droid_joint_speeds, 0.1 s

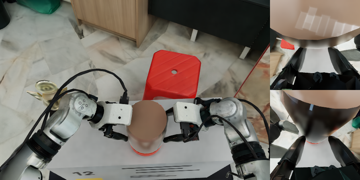R joints -56 -40 41 42 25 -5 83, 340 -72 464, -4 77 -64, 98 14 10, 57. L joints -61 43 -48 14 -16 25 -72, 336 40 463, 6 -63 -78, -98 10 -16, 57. Camera 99 -8 1071, 50 5 -86, 7 -100 -1

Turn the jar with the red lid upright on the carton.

[-0.23, -0.19, 0.68, 0.04, 0.58, -0.18, -0.20, 0.26, -0.02, 0.00, 0.01, -0.02, -0.02, 0.01, -0.01, 0.26]
